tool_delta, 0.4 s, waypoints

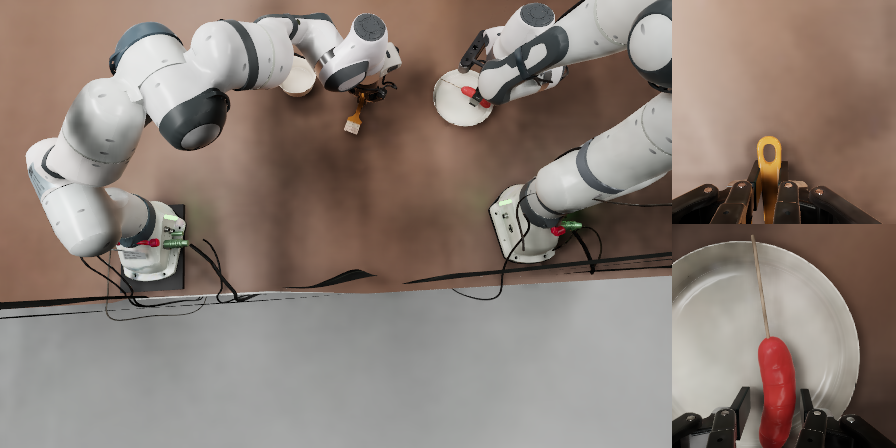R 422 1093 579, 0 100 -1, 57 1 82, 44. L 78 1102 576, 3 100 4, 92 -1 -38, 17. Camera 1116, 0 98 17, 100 0 0

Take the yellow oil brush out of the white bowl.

R505504500500500501499 L499499500500500500515
